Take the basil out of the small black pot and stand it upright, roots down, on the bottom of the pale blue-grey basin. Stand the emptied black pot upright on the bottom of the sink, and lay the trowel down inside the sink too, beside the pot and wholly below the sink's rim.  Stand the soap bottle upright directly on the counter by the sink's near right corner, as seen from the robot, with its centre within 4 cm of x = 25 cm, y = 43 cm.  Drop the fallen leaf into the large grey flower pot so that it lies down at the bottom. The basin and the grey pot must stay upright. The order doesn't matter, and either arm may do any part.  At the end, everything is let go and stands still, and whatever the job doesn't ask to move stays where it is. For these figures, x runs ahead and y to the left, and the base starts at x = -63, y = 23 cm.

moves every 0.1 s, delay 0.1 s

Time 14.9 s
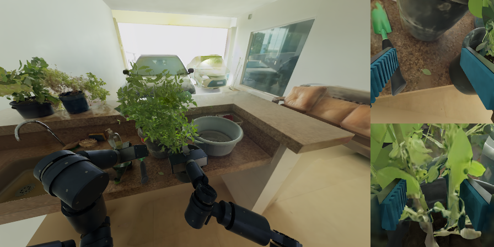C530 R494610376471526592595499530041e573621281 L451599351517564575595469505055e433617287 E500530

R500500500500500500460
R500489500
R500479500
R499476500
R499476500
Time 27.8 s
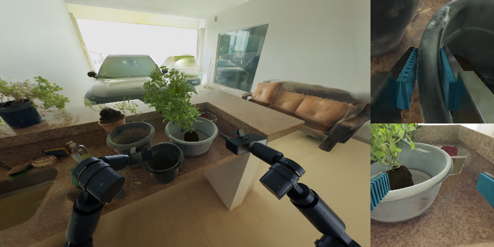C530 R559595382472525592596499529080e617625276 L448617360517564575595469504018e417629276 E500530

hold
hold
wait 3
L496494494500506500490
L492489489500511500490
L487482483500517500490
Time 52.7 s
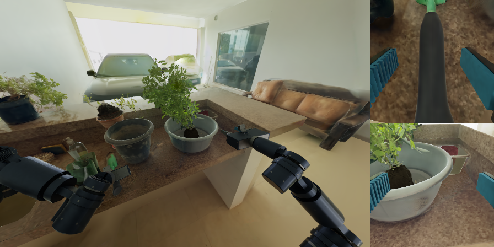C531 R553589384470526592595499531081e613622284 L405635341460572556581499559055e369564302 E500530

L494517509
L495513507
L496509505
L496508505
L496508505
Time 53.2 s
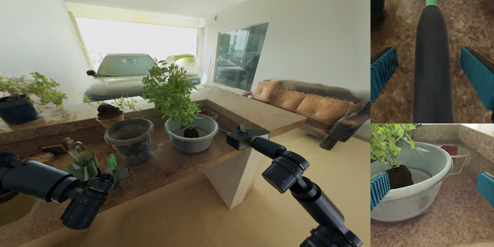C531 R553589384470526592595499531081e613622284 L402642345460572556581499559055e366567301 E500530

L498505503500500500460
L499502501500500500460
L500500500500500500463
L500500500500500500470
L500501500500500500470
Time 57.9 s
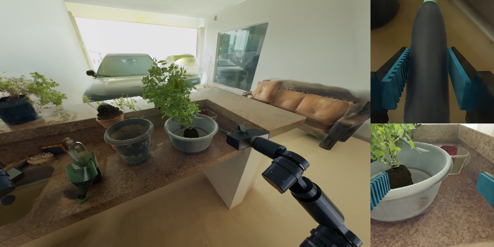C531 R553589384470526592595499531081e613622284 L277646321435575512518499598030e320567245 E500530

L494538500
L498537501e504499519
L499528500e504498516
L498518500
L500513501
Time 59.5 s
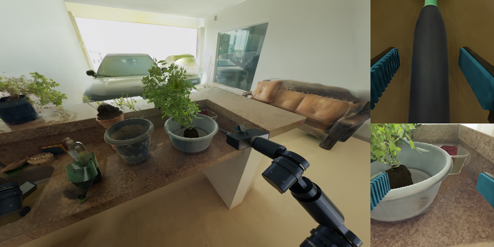C531 R553589384470526592595499531081e613622284 L275670322436576512518499598052e323569256 E500530

hold
hold
L499488500
L499476501
L498463501
L497453501
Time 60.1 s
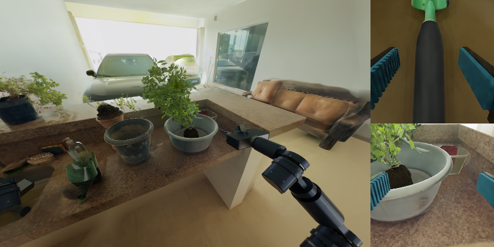C531 R553589384470526592595499531081e613622284 L274663322435575512518500598052e322568253 E500530

L497449502
L497450501
L497460501
L499470502
L500485500
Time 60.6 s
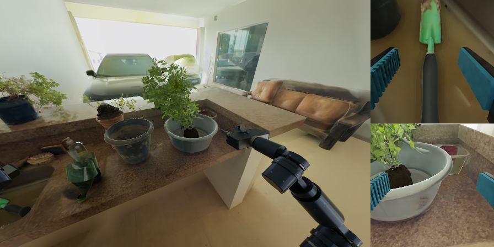C531 R553589384470526592595499531081e613622284 L273639322435575512518500598052e320565245 E500530

L500497500
hold
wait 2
L505495506501505501500
L511490512503511502500
L517483520505517502500
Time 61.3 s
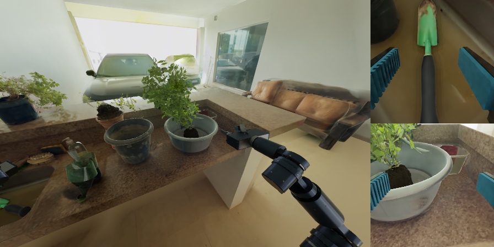C531 R553589384470526592595499531081e613622284 L275635324436575516523499597052e320565243 E500530

L523479525506521503500
L525476527507522504500
L525476527506523504500
L524479526506523503500
L524482525507524503500
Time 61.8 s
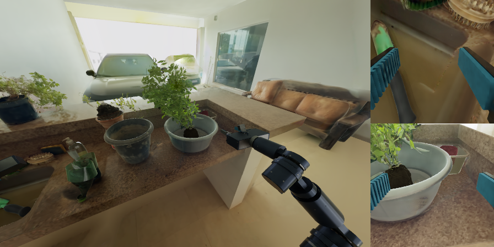C531 R553589384470526592595499531081e613622284 L287623338445567549561493579052e319571231 E500530

L522487523507524503507
L521491522507523503507
L519495520507523503509
L519498519507524503507
L518500518507523503509
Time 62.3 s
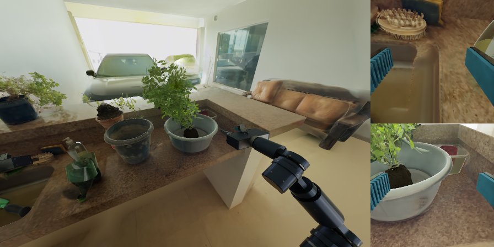C531 R553589384470526592595499531081e613622284 L300618351471556577591491541065e320576222 E500530

L519500519507523502508
L517501516505521501509
L511500510504512500508e500503506
L509501509503510499500e500506508
L509498510503511501500
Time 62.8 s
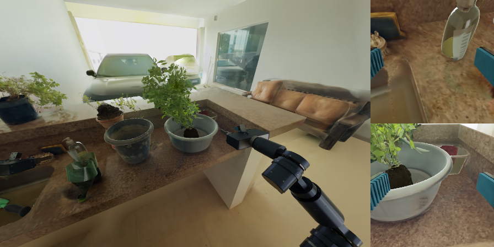C531 R553589384470526592595499531081e613622284 L307619358498548588600495505081e320576222 E500530

L511498511504512500507
L509498509504510500507
L512497512504513499500
L512498512504515502500
L510497511504512500500
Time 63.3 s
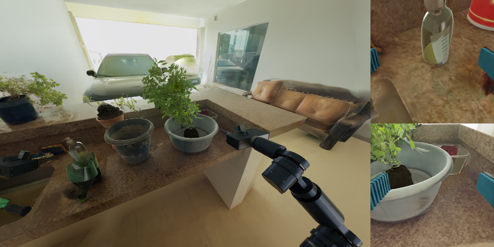C531 R554589384470526592595499531081e613622284 L313619364519543588598499480088e319578230 E500530

L505496506503506499500
L501498502
hold
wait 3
L501509510
L503518521
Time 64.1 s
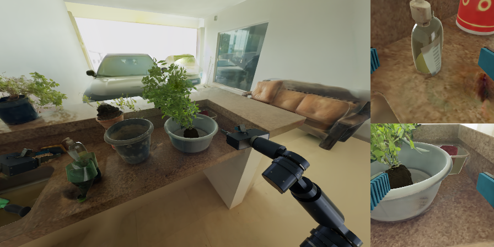C531 R553589384470526592595499531081e613622284 L315619367527540588596499471088e319578236 E500530

L505517528
L506517531
L507512529
L508509525
L506506523
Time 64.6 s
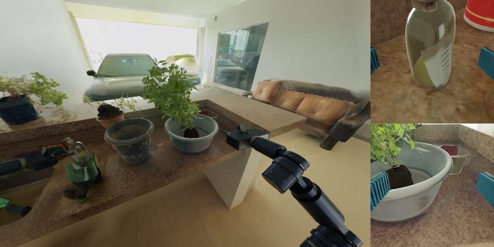C531 R554589384470526592595499531081e613622284 L318629381526540588596499472088e321581250 E500530

L507509521
L506507517
L505504513
L504504511
L504504511
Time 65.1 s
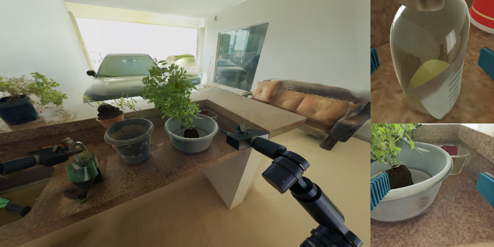C531 R554589384470526592595499531081e613622284 L320633390526540588596499472088e325586260 E500530

L503502507500500500460
L501500502500501500460
L500500500500500500460
L501499500500500500460
L500501500500500500460
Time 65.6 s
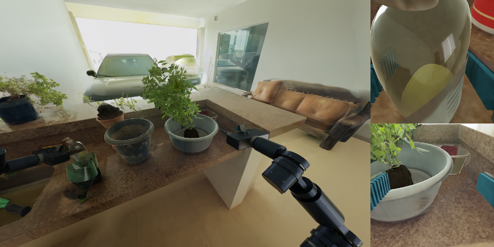C531 R554589384470526592595499531081e613622284 L321634392527540588596499471055e327587263 E500530

L500501500500500500460
L499492497
L498485494
L497484493
L497484493
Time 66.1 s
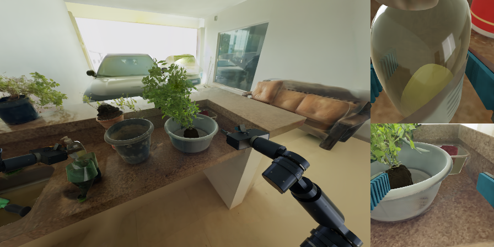C531 R554589384470526592595499531081e613622284 L321630390527540587596499471055e325585260 E500530

L498491496
L499498499
hold
hold
L501499486500502500490
L502499472500503500490
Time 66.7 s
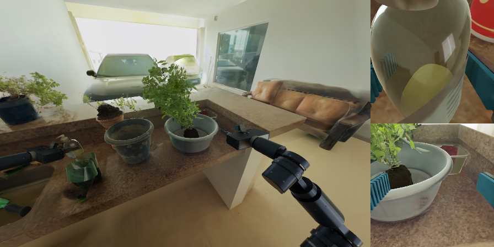C531 R554589384470526592595499531081e613622284 L320627388527540587596499471055e323582256 E500530

L502502454499505501490
L503500443499506500490
L504502438498505500490
L510504437498505500490
L514502439500504501490e510533440
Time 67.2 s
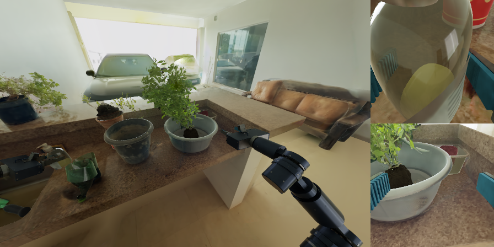C530 R557587387472526592596499530081e615619287 L326621369537539584592499461055e321578240 E500530

L518505438499503501490e516535441
L522505441
L524505443
L525506447
L522505451
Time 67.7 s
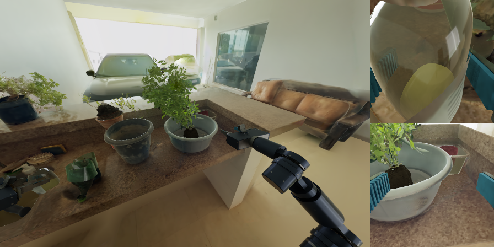C531 R553589384470526592595499531081e613622284 L335625330538540583591499459055e329594203 E500530

L516510464e525518469
L510515477e521518481
L506515489
L502517495
L501514498
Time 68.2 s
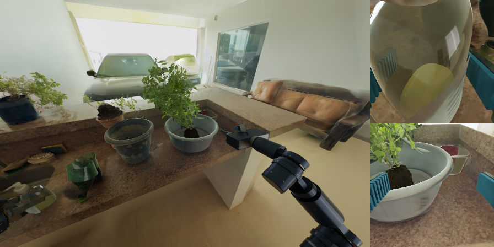C531 R553589384470526592595499531081e613622284 L342631316538541583591499459055e340601189 E500530

L501509499
L500504500
hold
hold
hold
L500501500500500500533
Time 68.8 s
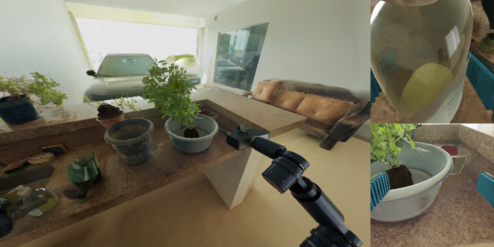C531 R553589384470526592595499531081e613622284 L343634316538541583591499458055e341602189 E500530

L500501500500500500533
L500500500500500500524
hold
hold
hold
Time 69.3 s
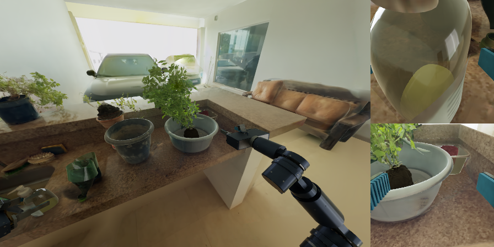C531 R553589384470526592595499531081e613622284 L343634316538541583591499458088e341602188 E500530

hold
L495494489
L489488478
L487485473
L486482471
L486477471
L487473471e507499492
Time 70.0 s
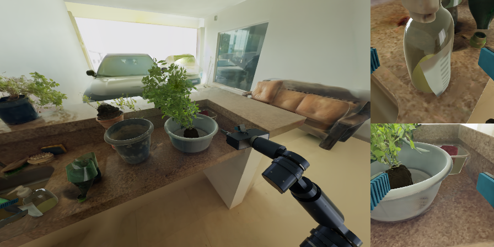C531 R553589384470526592595499531081e613622284 L337626303538540583591499459088e345601183 E500530

L489474475e505500495
L490477479
L494487489
L499498498
hold
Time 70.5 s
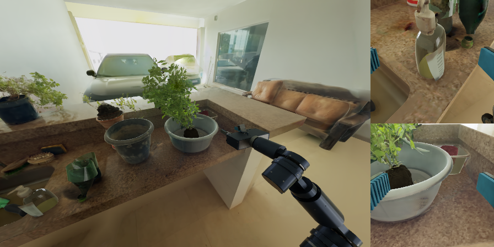C531 R553589384470526592595499531081e613622284 L332616293538540583591499459088e347600180 E500530

hold
hold
hold
hold
hold
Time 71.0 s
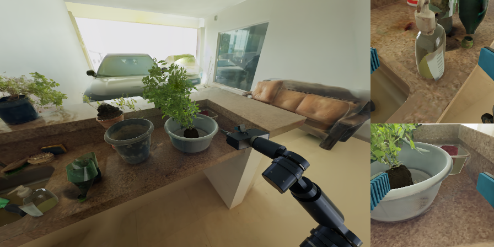C531 R553589384470526592595499531081e613622284 L332616293538540583591499459088e347600180 E500530

hold
hold
hold
hold
hold
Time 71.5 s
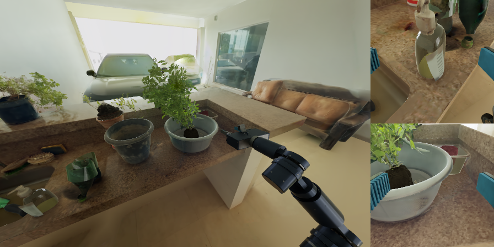C531 R553589384470526592595499531081e613622284 L332616293538540583591499459088e347600180 E500530

hold
hold
hold
hold
hold
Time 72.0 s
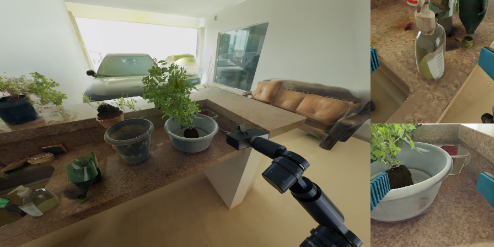C531 R553589384470526592595499531081e613622284 L332616293538540583591499459088e347600180 E500530

done
